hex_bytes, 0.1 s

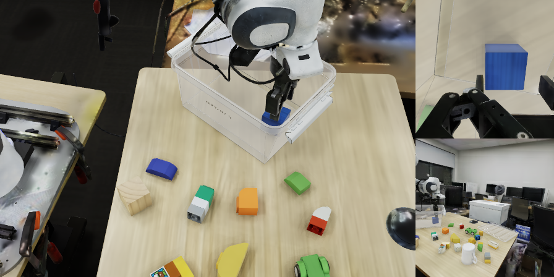R 168 742 659, 2 100 0, 51 -1 86, 68. Camera 817, 0 79 61, 100 0 0

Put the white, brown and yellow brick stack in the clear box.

8087496CB7F980574B3B5
